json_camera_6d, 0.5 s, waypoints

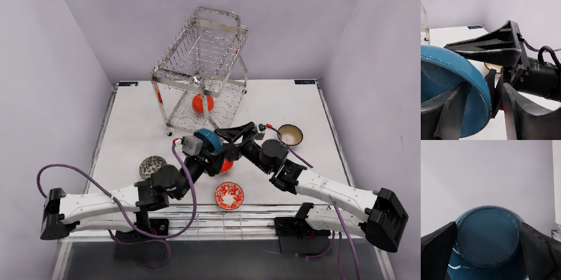R 29 -7 766, -71 -57 41, -1 59 81, 70. L 27 26 712, 61 -73 30, 73 37 -58, 40. Camera 949, -3 -52 -86
{"right": {"position": [0.029, -0.007, 0.766], "rotation": [0.707, -0.567, 0.423, -0.007, 0.592, 0.806], "gripper": 0.070}, "left": {"position": [0.027, 0.026, 0.712], "rotation": [-0.311, -0.574, -0.758, 0.729, 0.368, -0.577], "gripper": 0.040}}

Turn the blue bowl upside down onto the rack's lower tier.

{"right": {"position": [0.109, -0.062, 0.811], "rotation": [0.758, -0.646, 0.090, 0.199, 0.360, 0.912], "gripper": 0.030}, "left": {"position": [-0.012, 0.089, 0.732], "rotation": [-0.073, -0.550, -0.832, 0.737, 0.532, -0.417], "gripper": 0.040}}
